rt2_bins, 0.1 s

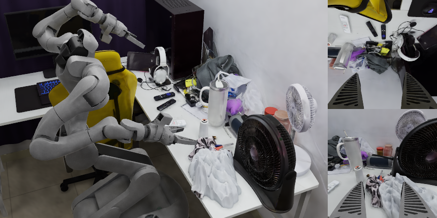R 370 -255 191, 90 10 -43, 12 -99 1, 103. L 345 338 419, 78 1 -63, -1 100 0, 118. Camera -242 -1443 1252, 32 76 -56, 92 -38 0

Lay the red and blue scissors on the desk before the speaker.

0 145 134 121 126 140 148 97 128 128 128 128 128 128 4
